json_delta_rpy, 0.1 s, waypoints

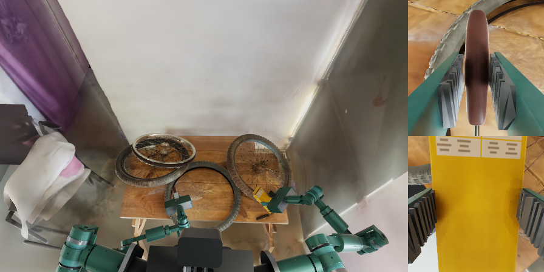R 378 -357 204, 28 43 -86, 76 -64 -7, 61. L 409 174 105, 64 24 -73, 35 -94 -1, 20. Camera -91 -12 1548, 55 2 -83, 4 -100 0

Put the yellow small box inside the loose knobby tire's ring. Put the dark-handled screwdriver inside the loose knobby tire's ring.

{"right": {"position": {"x": -15.7, "y": 59.4, "z": -3.3}, "rotation": {"roll": -0.4, "pitch": -0.5, "yaw": 0.2}, "grip": 0.25}, "left": {"position": {"x": 33.2, "y": -50.7, "z": -19.8}, "rotation": {"roll": -0.1, "pitch": 0.1, "yaw": -13.9}, "grip": 0.00}}
